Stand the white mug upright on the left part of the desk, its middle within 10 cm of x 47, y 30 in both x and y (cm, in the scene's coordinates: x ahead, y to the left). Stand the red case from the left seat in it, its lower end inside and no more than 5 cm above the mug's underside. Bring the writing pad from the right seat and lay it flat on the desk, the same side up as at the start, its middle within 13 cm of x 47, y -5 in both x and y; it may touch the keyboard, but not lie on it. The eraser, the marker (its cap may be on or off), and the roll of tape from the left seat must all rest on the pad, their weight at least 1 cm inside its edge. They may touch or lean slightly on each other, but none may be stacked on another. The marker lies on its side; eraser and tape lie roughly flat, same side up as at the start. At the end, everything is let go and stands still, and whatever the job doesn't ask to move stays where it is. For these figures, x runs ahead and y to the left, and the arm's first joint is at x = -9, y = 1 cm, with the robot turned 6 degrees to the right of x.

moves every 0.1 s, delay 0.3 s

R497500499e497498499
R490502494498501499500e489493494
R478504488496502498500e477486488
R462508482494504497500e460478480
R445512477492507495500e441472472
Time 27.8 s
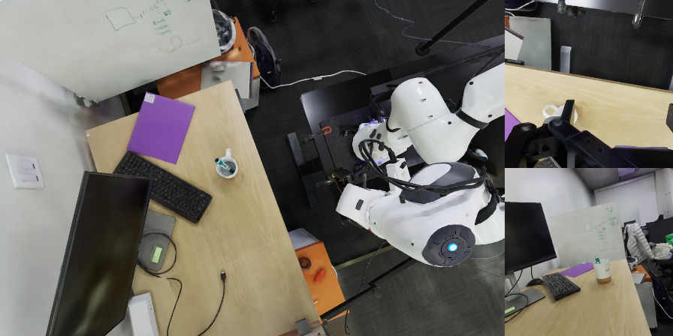C585 R558675250488597523539526412088e661597309

R429519476490510494500e423468465
R414528477489512493500e406470461
R403539482489515492500e392475459
R395551489490517493500e382485460
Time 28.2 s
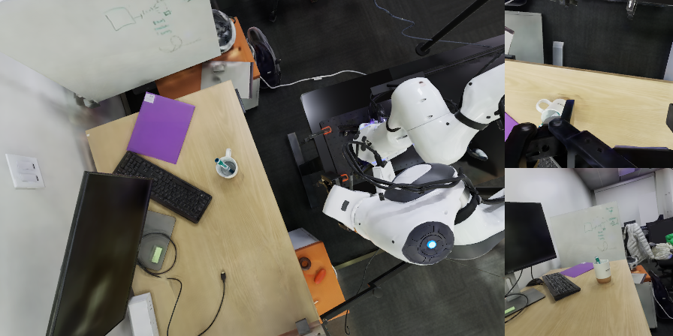C585 R550677246489598517537520409088e653593306

R390562498491519493500e377496463
R389572509492520495500e376509468
R392580520494520496500e379521473
R400584528496519497500e387530478
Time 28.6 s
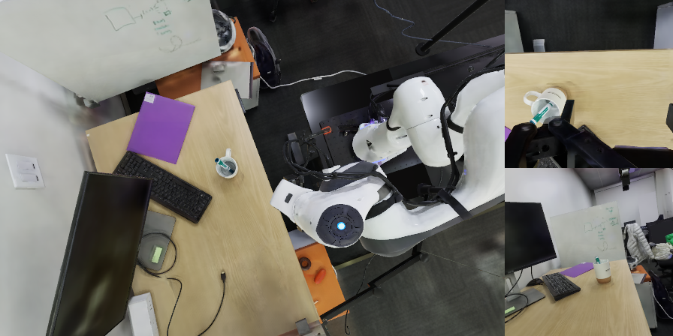C585 R525688243496600507525508404088e628587296

R411584533497518498500e398537484
R423580535498517499500e411540491
R437570533499515500500e427539495
R451556528500512501500e444534497
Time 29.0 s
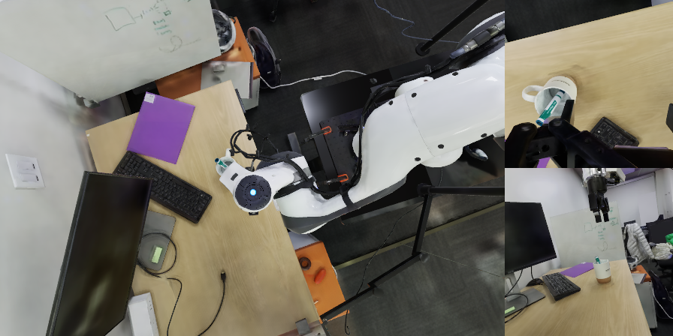C585 R496711251500600501507501400088e597590289

R465537518500508501500e463525499
R477518508500505501500e479515499
R485504502500503501500
R490497500
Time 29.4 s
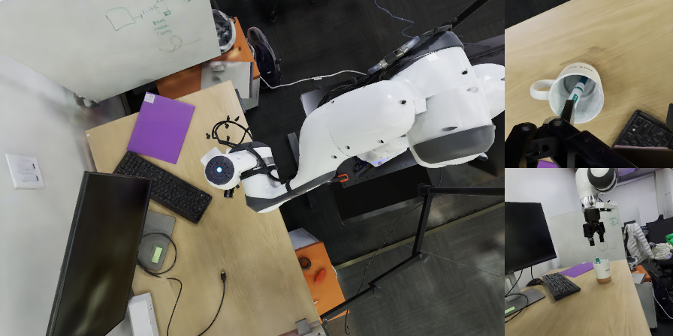C585 R480732262501600500494500400088e576600288

R493495500
R495496500
R496497501
R497498501
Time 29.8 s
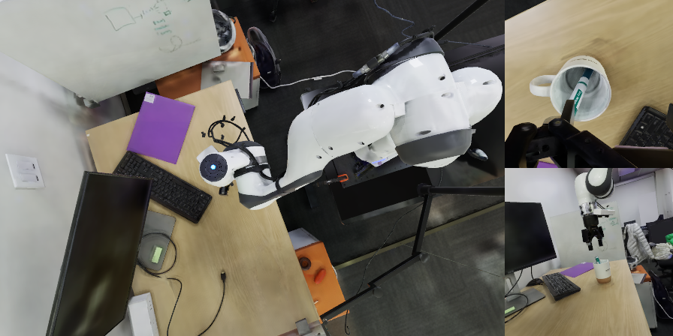C585 R476736264501600500492500400088e571603287

R498499501
hold
hold
hold
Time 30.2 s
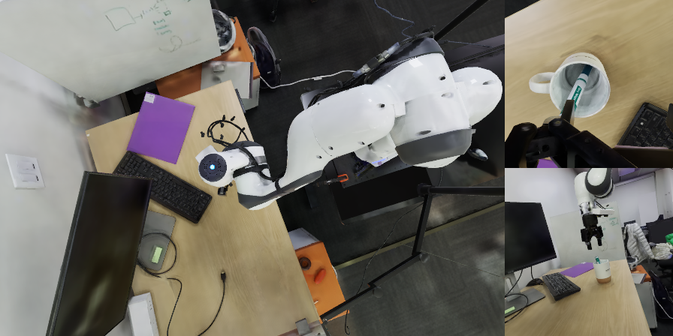C585 R475735263500600500491500400088e571603287

hold
R500503501500500500460
R499505501500500500460
R495519501500500500460
R491533501500500500462
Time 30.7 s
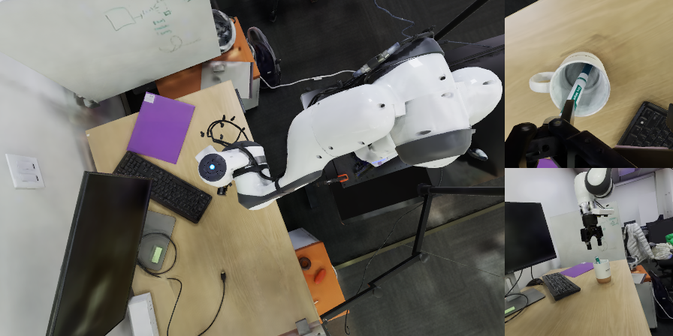C585 R475735264500600500490500400086e571603287

R488545500500500501472
R487552500500499501482
R486554499500499501493
R488550499
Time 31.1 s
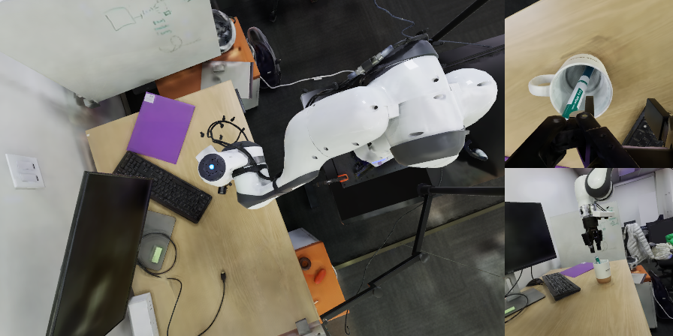C585 R475739264501600500490500401048e569605287

R490544499
R491532500
R493521500
R493510500
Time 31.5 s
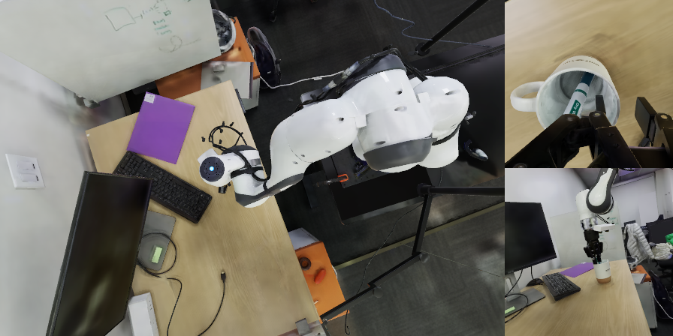C585 R473755264502600500489500401036e561613286

R494504500
R495501500
R496501500
R497501500
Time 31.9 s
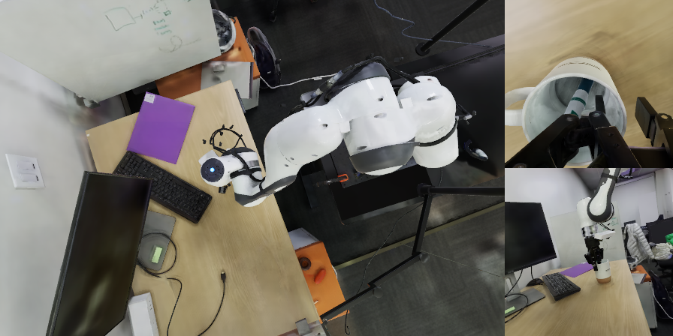C585 R473762264502600499489500401036e557618285

R497502500
R497502500500499502464
R497502500500499502464
R498502501500499502467
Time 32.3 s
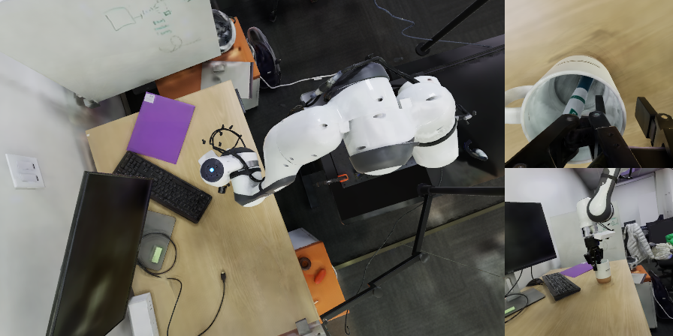C585 R472762264502600499489500401036e557618285

R499502501500499501477
R500501501500500501488
R501501500500500500493
R501500500500500500493
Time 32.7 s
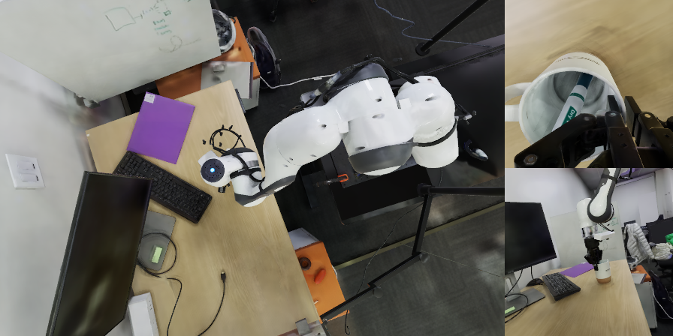C585 R471762264501600500490500401010e557619285

R501500500500500500493
R501478500
R501456500
R501456500
R504461500
R509471501
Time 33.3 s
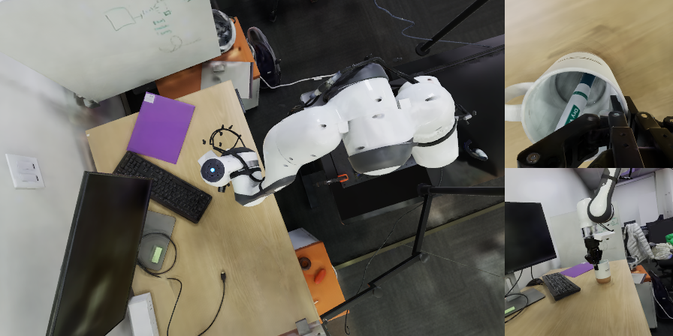C585 R471761264500600500490500401007e557618285

R511480501
R511485501
R508487501
R505489500
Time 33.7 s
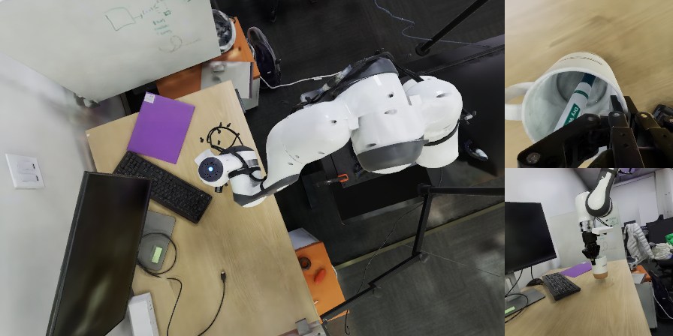C585 R469754264498600499490499401007e559615285

R503493499
R501497499
hold
R499503499
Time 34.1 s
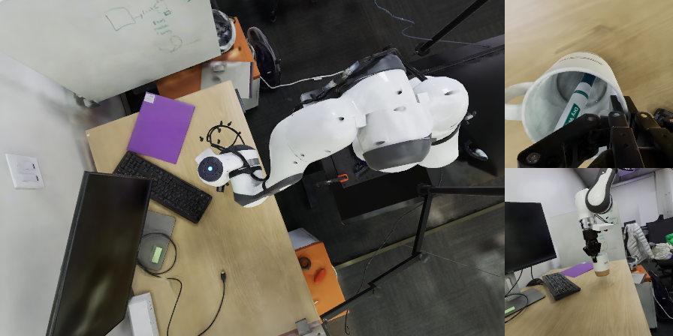C585 R471751264500600500490500400007e561613286

R498503499
R498503499
R497502499
R497502499
R497502499
R497502499
R497502499
R498502498500499501493
R499502496500498501493
R507501485500489501493
R515501476500481501493
R522500469500475501493
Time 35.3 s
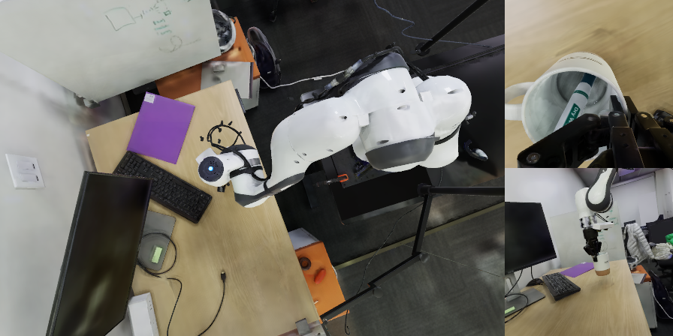C585 R472751264501600500490500400007e562612286

R527500467501471502493
R529498469501470502493
R530496471501469503493
R530494473501469503493
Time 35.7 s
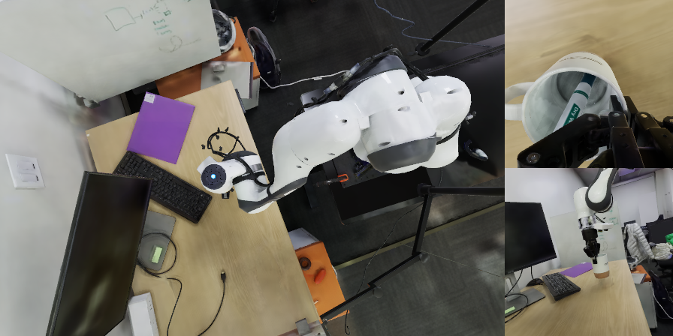C585 R476752256502600498506498400007e562612285

R530493475501469503493
R530492475502469503493
R530492475501469503493
R529493475501469503493
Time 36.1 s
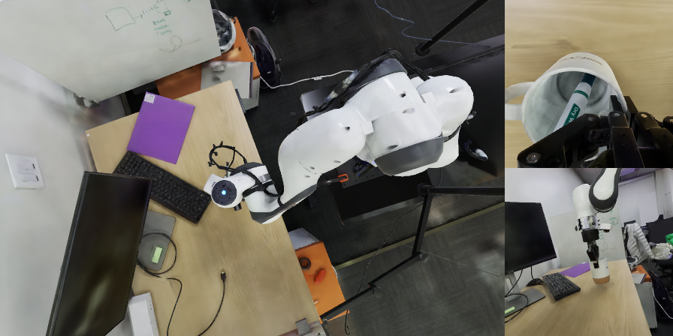C585 R484753245503600498534497406007e564611283

R528493476501469503493
R527494477501469504493
R526494478501469504493
R526495478501469504493
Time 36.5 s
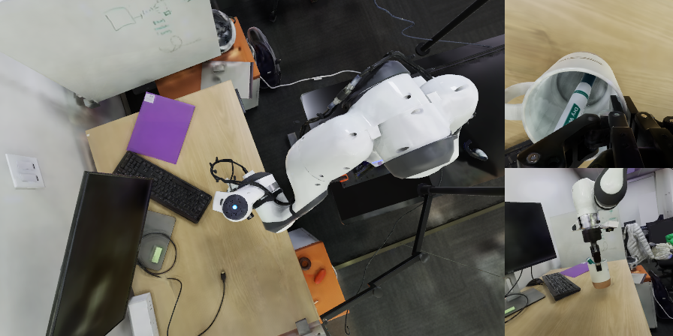C585 R492753236504600498559497420007e565609282

R525495478501469503493
R524495477500469503493
R523495477500468503493
R522495478500468504493
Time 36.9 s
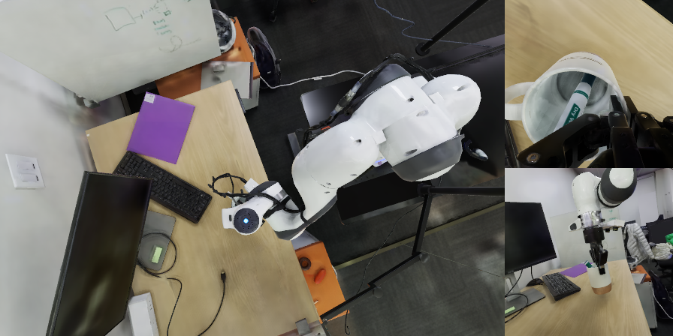C585 R499753227503600499580497440007e567609280

R521496478500469504493
R520497478500469504493
R520498477500469503493
R519499477500469503493
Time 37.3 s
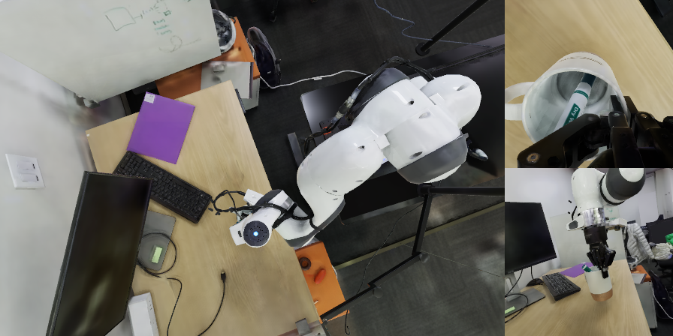C585 R506753219503600499594497466007e567608279

R518500476500469503493
R517502476500468502493
R517503475500468502493
R516504473501469502493
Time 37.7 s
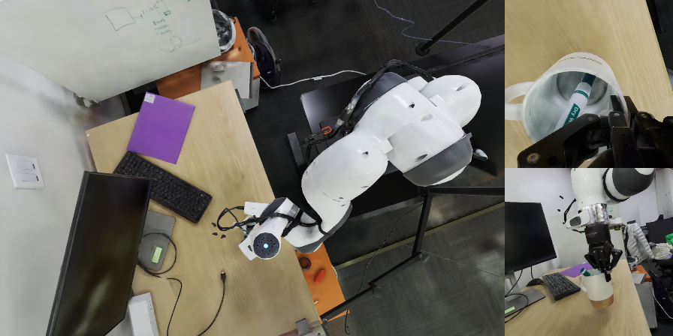C585 R512752212502600500600498494007e568608278

R514504471501469502493
R514505466501469502493
R515506462501468501493
R513512464501471501493
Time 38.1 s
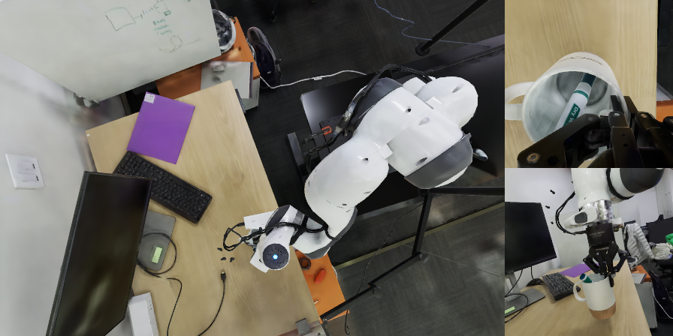C585 R518752205502600499597498524007e568609276

R511517466501473501493
R507521476501481501493
R503523484501488501493
R500520491501493501493
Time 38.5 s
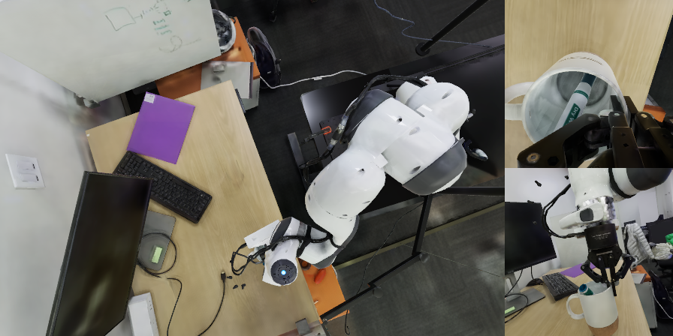C585 R523754195502600499587499550007e566612273

R497516496501495502493
R495511497501496503493
R495507497500497503493
R496504496500497503493
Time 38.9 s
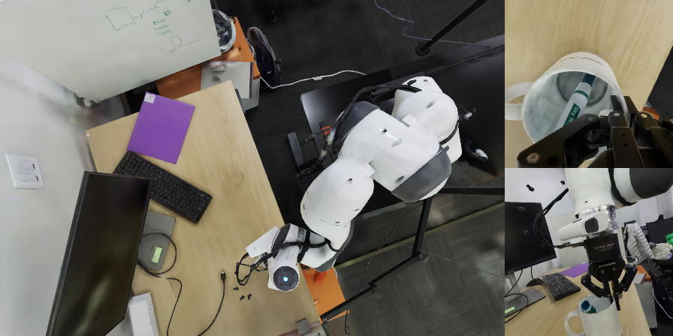C585 R525759190503600500581498558007e563617270

R497503496500497503493
R498503497500497503527
R498503497500497503527
R498503497500497503526
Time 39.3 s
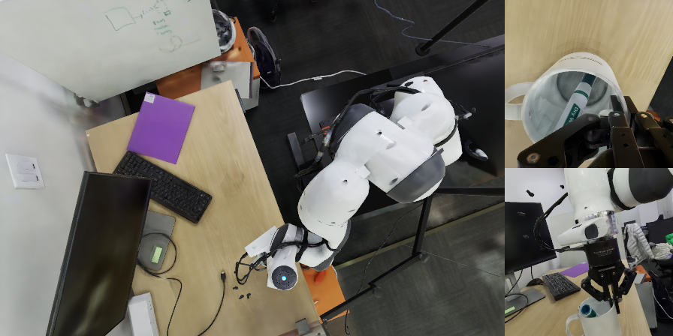C585 R525761190503600500581498559007e562618269

R499504498500498502516
R501504500500499501507
R501503501
R501480502
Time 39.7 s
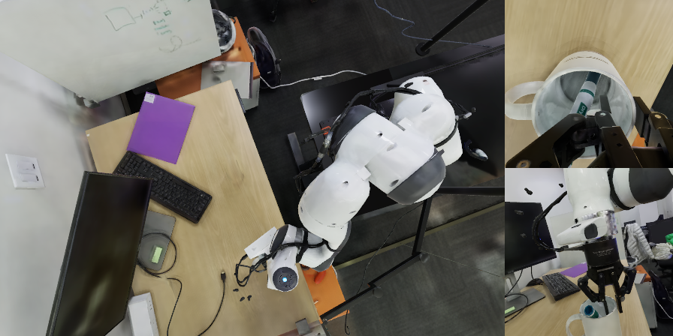C585 R524761189501600500580499560031e562618268

R501457502
R498436506
R499422513
R501428519
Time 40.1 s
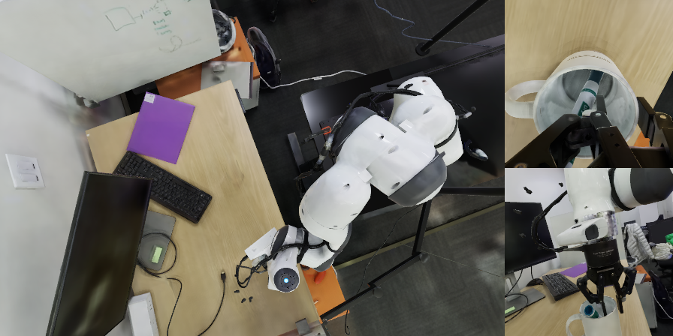C585 R524760189500600500579500561034e563617268

R504440522502500498500
R509462520503500497536
R512479517502500496536
R514491513502500495533
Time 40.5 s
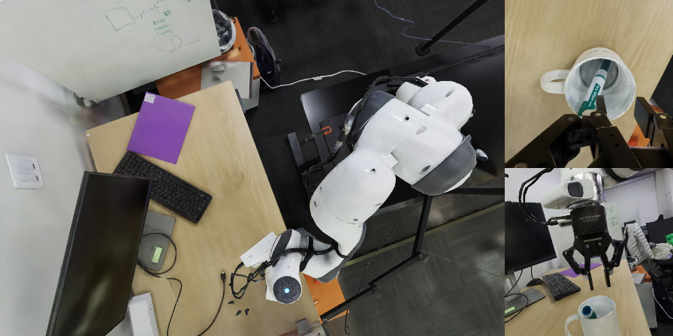C585 R519742188497600498579503561034e569609273

R513496511502500495523
R512497510502500495514
R511496509501500495500
R511496508501500496500
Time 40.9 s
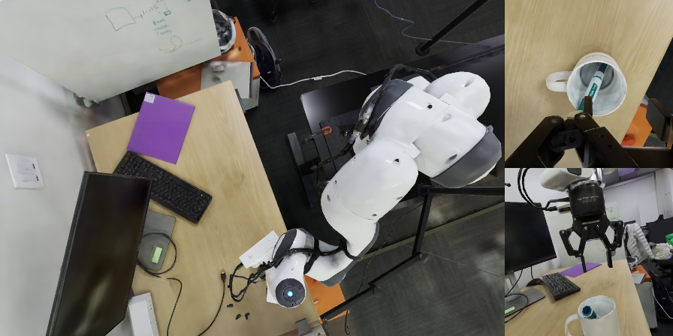C585 R519735190496600499579503561061e573605276

R511496508501500496500
R509496507501500497500
R506496506
R503497503
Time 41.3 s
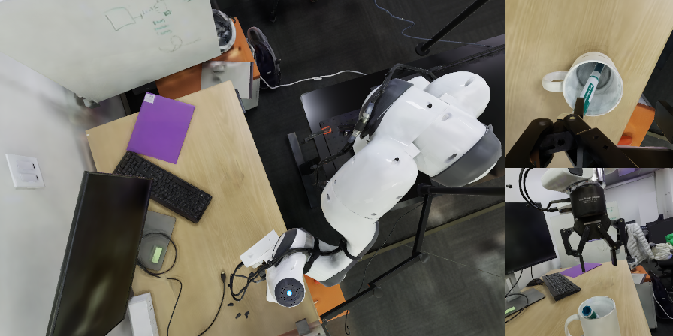C585 R520735191498600500579502561070e573605276

R501498502
hold
hold
hold
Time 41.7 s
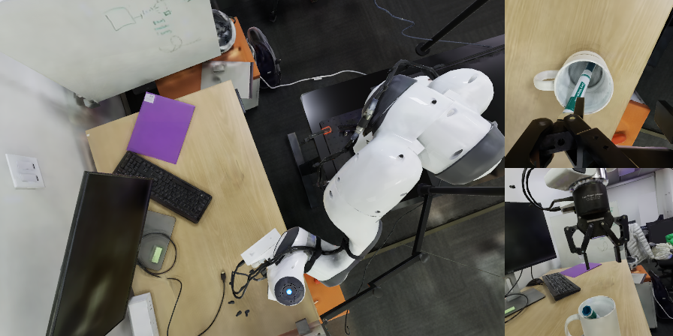C585 R522734193500600500579500561070e574604277

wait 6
R495502502500502499500e497502501
R482506514499508497500e492504505
R464512533497518494500e485508512
R442519556495530491500e477512520
R423526579493540488500e470517529
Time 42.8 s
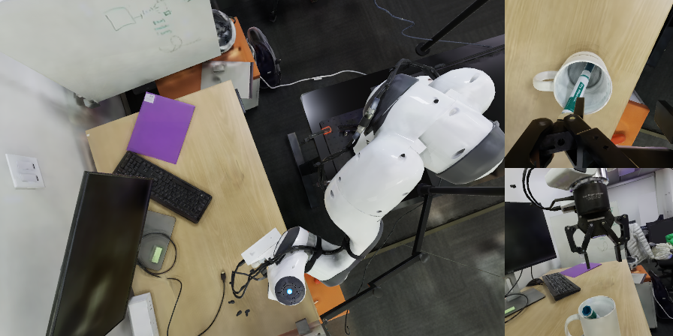C585 R522734193501600500580499560070e574603278

R411533601491549487500e464523538
R433529574492537491500e469521529
R432533588491541491500e469525534
R431537607490550491500e470527540
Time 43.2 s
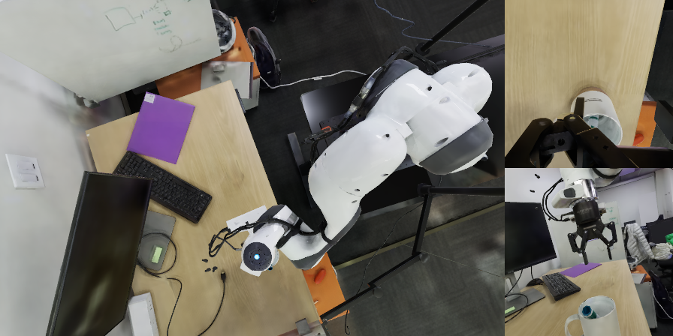C585 R507737212509599496594493533070e571605284

R446529582492539494500e477522530
R442534615492546495500e477526542
R446539642491554495500e479529551
R460532610493543497500e484524538
